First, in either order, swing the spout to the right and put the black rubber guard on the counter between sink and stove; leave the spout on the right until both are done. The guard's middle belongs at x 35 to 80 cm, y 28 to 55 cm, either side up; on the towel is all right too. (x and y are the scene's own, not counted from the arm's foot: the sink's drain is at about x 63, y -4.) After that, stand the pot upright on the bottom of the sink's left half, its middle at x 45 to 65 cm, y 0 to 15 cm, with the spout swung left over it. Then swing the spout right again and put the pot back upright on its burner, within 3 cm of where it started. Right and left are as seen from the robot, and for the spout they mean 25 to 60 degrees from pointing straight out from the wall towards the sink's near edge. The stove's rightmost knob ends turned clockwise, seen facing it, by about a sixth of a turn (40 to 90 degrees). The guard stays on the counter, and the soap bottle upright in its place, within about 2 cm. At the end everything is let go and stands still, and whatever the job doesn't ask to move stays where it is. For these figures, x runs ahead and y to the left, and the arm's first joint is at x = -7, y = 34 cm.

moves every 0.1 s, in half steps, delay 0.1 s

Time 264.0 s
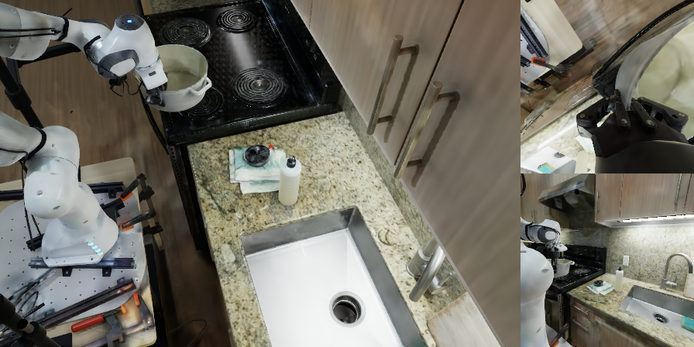C553 R420748507503599516528484595007e344631419

R504496502
hold
hold
hold
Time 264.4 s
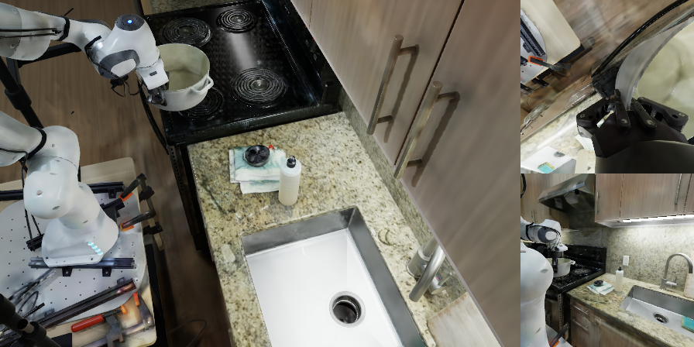C553 R421748507504599517528483594007e344631419

hold
hold
hold
hold
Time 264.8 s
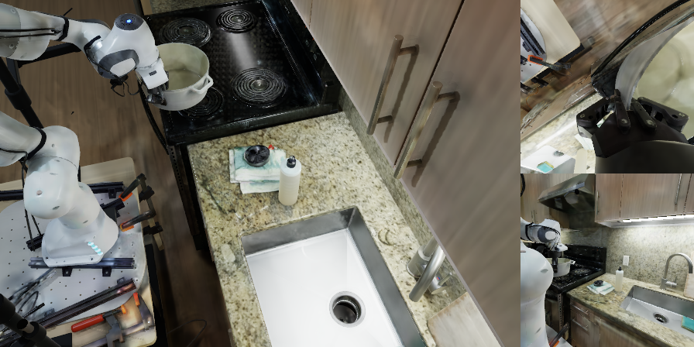C553 R421747507505598517527483595007e344631419

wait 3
R499516499
R499532499
R499546499
R500556500
R500560503
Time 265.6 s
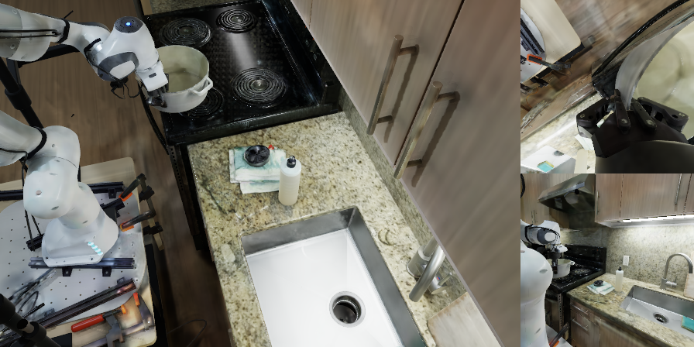C553 R421750506506599516527483595007e345631420

R500560506
R500556508
R498552510
R498536510
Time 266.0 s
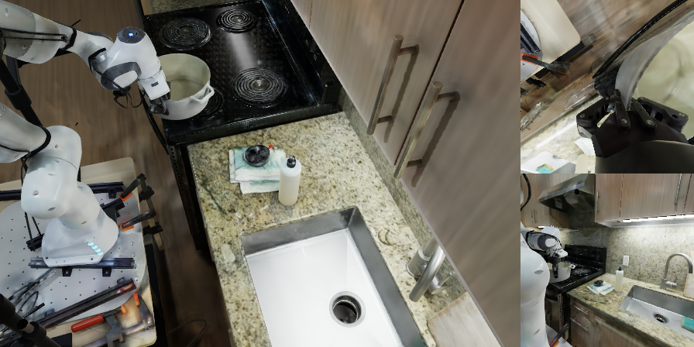C553 R421758505506599516528483595007e350630423

R497524511
R497512511
R497508511
R496506510500496500540
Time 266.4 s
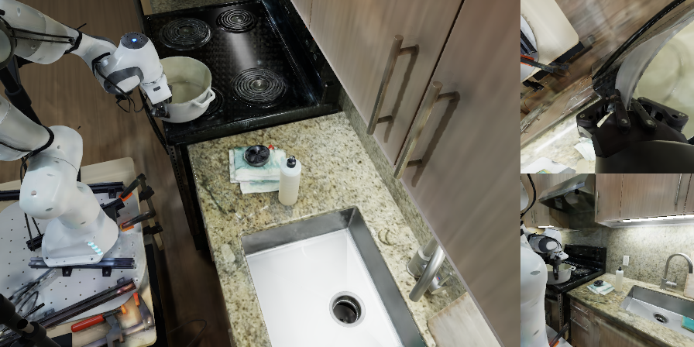C553 R421761506505599516529483594007e354629425

R496506510500496500540
R494508508500498503540
R483518494497498506536
R481524485494500508528
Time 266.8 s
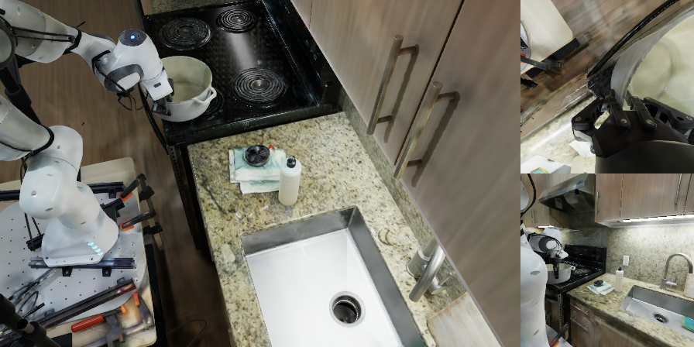C553 R423759509508598519526479594032e355629425

R482526481494500508519
R486522480494502506510
R491516481
R496508484
